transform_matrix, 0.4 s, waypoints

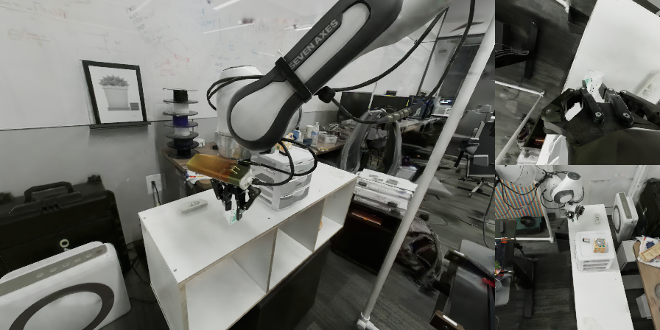R 619 259 367, 0 -1 -100, 93 37 -1, 32. Camera 267 523 687, 70 -60 -38, -63 -77 6
matrix: -0.369 0.930 -0.004 0.619 0.930 0.369 -0.007 0.259 -0.005 -0.006 -1.000 0.367; gripper: 0.032

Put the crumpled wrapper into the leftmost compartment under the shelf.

matrix: -0.510 0.858 0.067 0.514 0.856 0.497 0.143 0.242 0.089 0.131 -0.987 0.359; gripper: 0.000
